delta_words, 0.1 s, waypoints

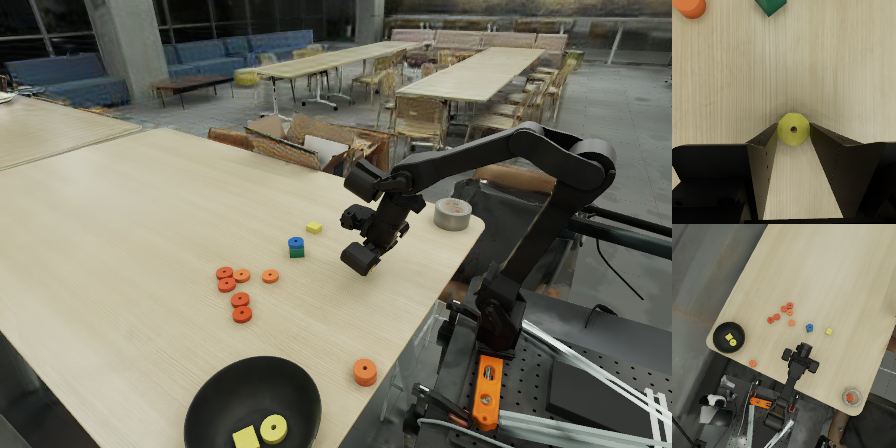R 65 486 631, -27 94 19, 56 0 83, 31. Camera 515, 0 52 85, 100 0 0

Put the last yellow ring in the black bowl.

R left 37 up 70 near 77 ccw 10 close 31
